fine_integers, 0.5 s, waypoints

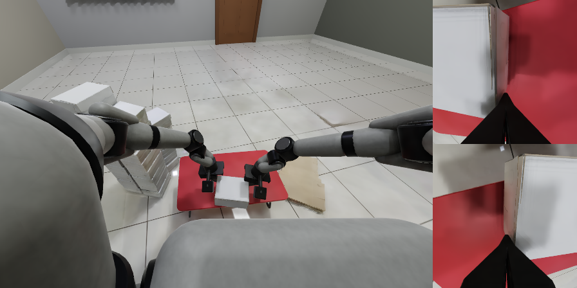R 409 -93 60, 2 19 -98, 10 98 19, 0. L 432 59 57, -3 -20 -98, 12 97 -20, 0. Base. Camera 63 60 660, 70 -1 -71, -1 -100 0
40878,-9316,6036,1659,31114,3040,0,43154,5881,5717,-1839,-31043,3129,0,0,0,0

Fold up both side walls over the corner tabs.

40932,-9740,6024,1763,31099,2972,49,43290,6169,5747,-1771,-31101,3051,0,0,0,5
